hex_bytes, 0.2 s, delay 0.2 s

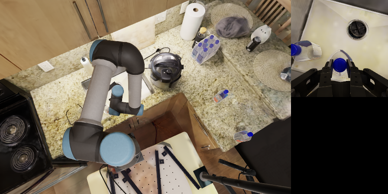R -235 1250 483, -21 95 23, 72 0 69, 27. Camera 1458, 0 93 36, 100 0 0

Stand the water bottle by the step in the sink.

7FE8077FE800800800FEA
